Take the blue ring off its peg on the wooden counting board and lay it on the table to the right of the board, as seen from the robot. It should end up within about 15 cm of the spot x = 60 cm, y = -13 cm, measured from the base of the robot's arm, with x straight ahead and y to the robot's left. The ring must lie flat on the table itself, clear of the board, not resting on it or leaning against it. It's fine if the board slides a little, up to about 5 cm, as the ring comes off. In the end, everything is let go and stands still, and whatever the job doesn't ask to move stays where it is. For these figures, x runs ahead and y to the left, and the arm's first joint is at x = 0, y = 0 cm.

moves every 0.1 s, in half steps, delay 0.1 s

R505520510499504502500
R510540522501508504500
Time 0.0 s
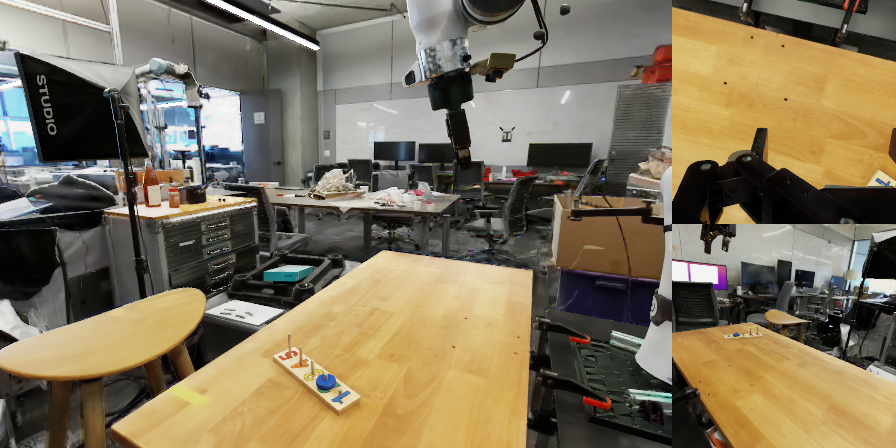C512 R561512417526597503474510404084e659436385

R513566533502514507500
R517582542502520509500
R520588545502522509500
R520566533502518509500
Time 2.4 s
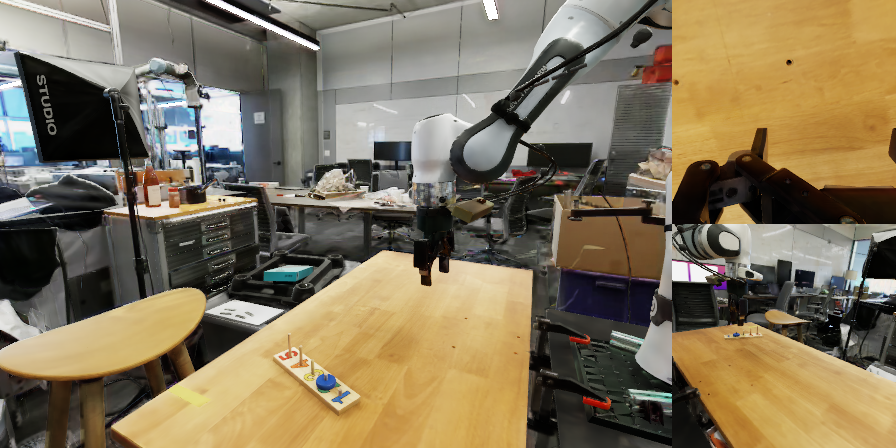C512 R552576431505600500434503425084e637439398

R444542484501516504500
R446532484501514504500
R448524485501512504500
R454520487501510502500
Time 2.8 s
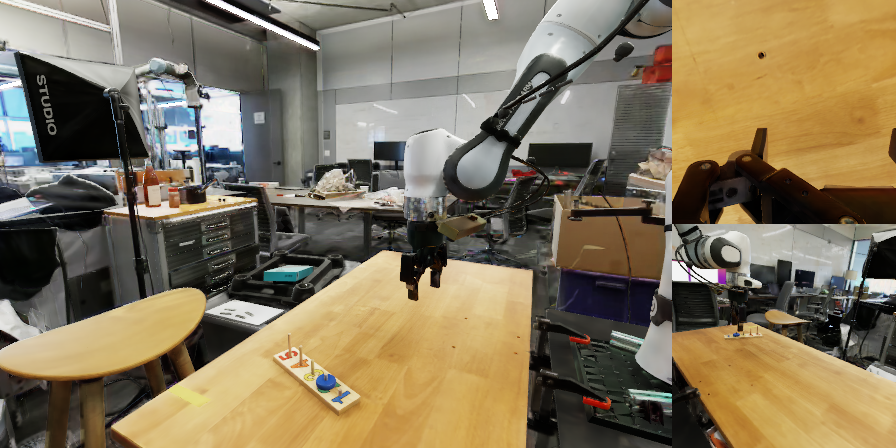C512 R546582428502600499429501430084e631441401

R461516491501508502500
R466514494501508502500
R470512495503506503500
R472512496504506501500
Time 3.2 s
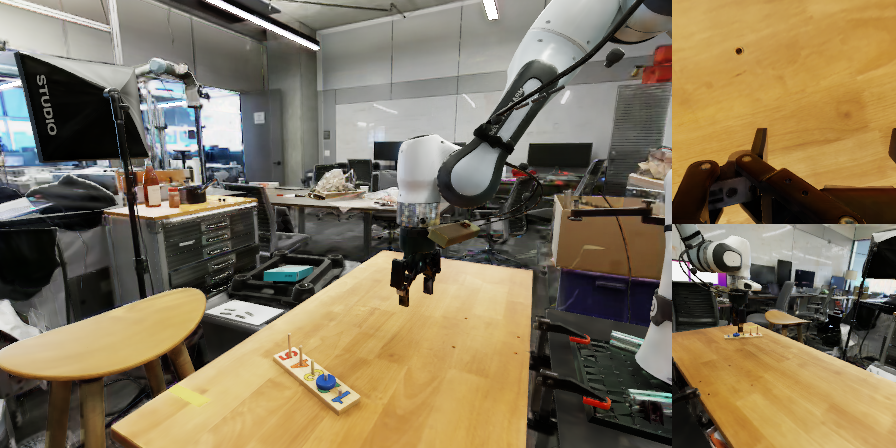C512 R542584426501600499427500432084e627443402

R474510495502506501500
R474510495502506501500
R478508498
R484506499
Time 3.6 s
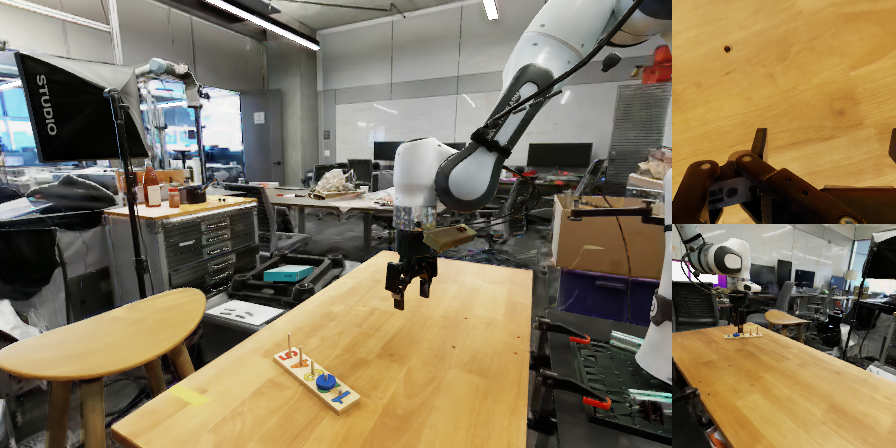C512 R540586425500600499425499433084e625443403

R487504500
R489502501
R491500502
R491500502
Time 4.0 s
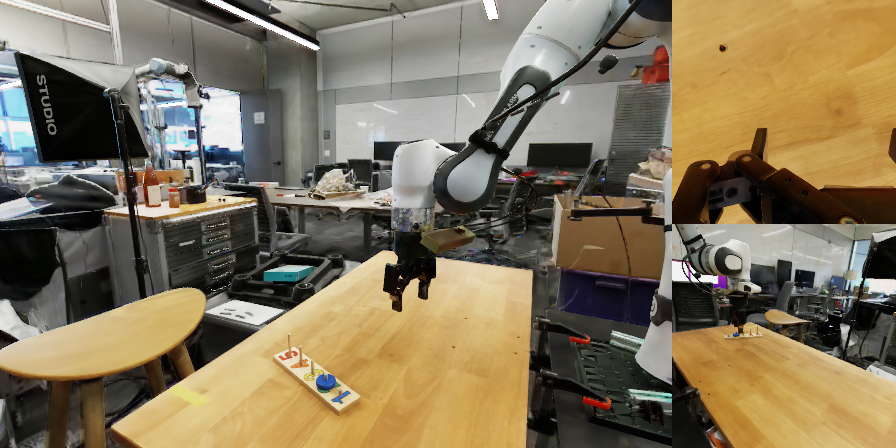C512 R539586425500600499425500434084e624444403

R491500502
R496500501
hold
hold
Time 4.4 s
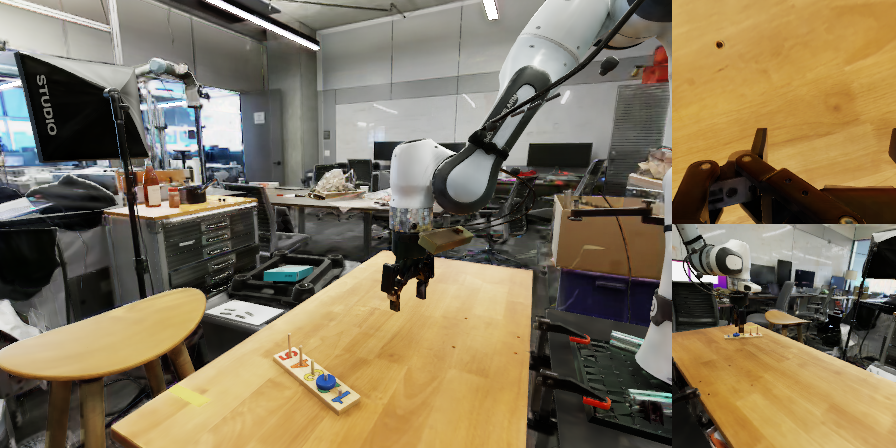C512 R538586425500600500425500434084e624444403

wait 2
R495504496e493504502
R477516479501496496500e474514511
R451532454503490490500e448532522
R420550423502486486500e418554539
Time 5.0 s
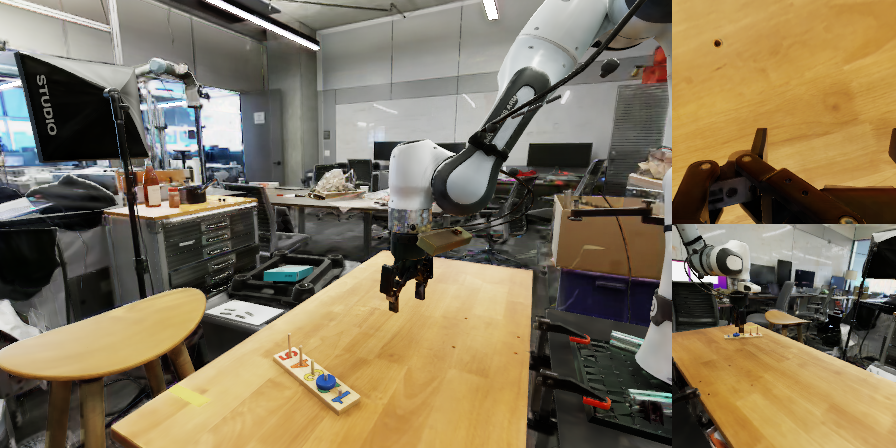C512 R536587423501600501426502433084e620446404

R395564401501486484500e396576557
R374568388498490487500e385598573
R356562387496496493500e386616584
R345548397494504498500e395628590
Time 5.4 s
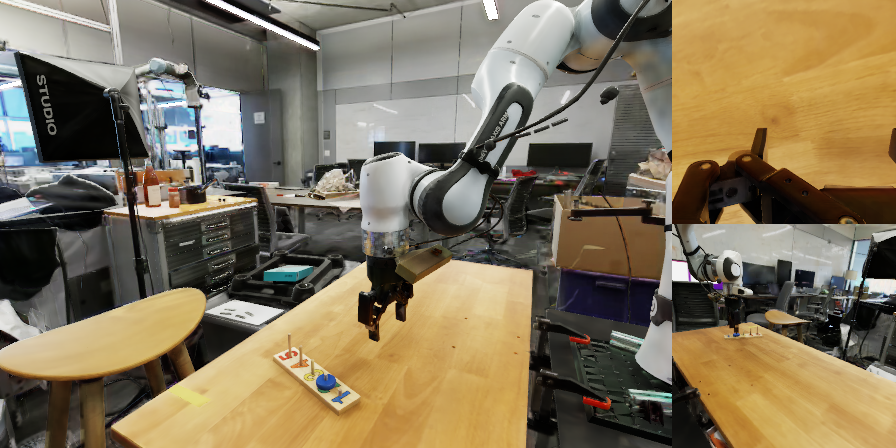C512 R518596404506600505432507427084e607458411

R343530417493512504500e409632590
R353512441490518507500e428626583
R373500465489520509500e448608572
R409496484490518505500e466582553
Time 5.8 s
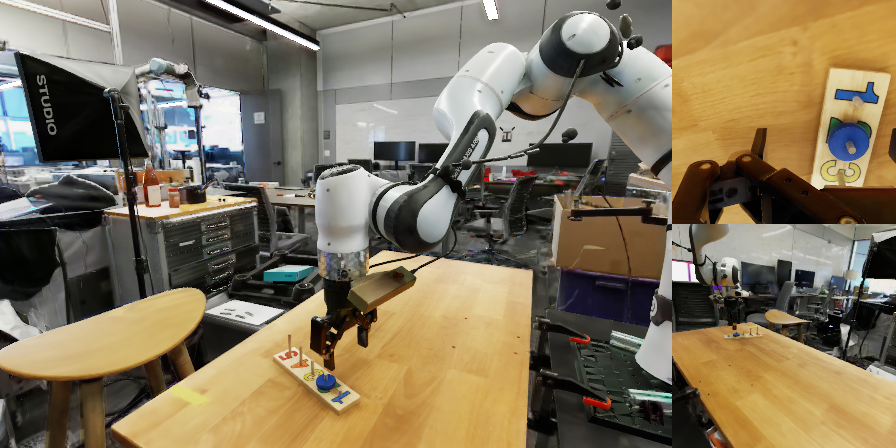C512 R497598394500600503427502431084e597471420

R447498495493512502500e480552534
R476498497494506498500
R495496496
R503494497
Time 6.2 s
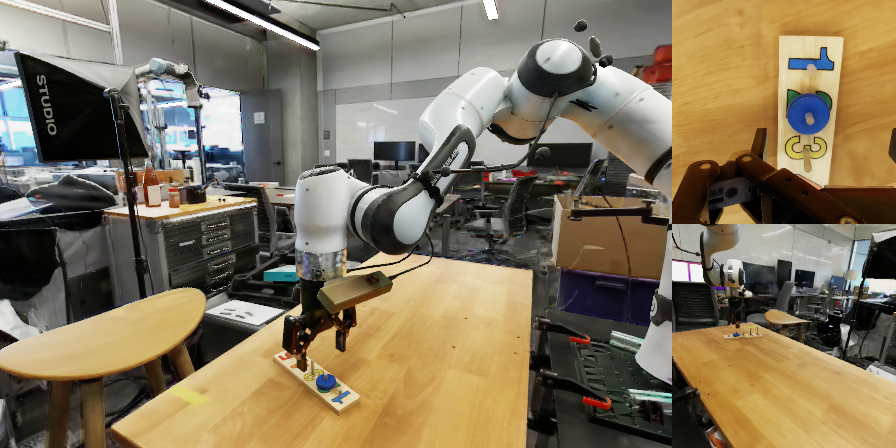C512 R492598393499600500425499434084e594478424

R504492499
R506492500
R504492499
R504496501
